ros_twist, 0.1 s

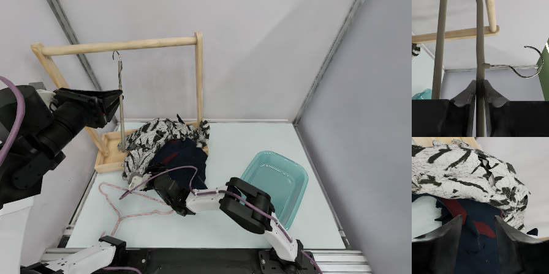R 318 222 150, 71 69 -11, 51 -40 76, 46. L 269 218 557, 98 -17 -7, 4 -18 98, 11. Camera -111 -7 825, 67 0 -74, 1 -100 0

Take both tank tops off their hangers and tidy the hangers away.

right_twist: {linear: {x: -0.031, y: 0.014, z: -0.032}, angular: {x: 0.40, y: 0.59, z: 0.00}}
right_gripper: {position: 0.046}
left_twist: {linear: {x: 0.000, y: 0.000, z: 0.000}, angular: {x: 0.00, y: 0.00, z: 0.00}}
left_gripper: {position: 0.000}
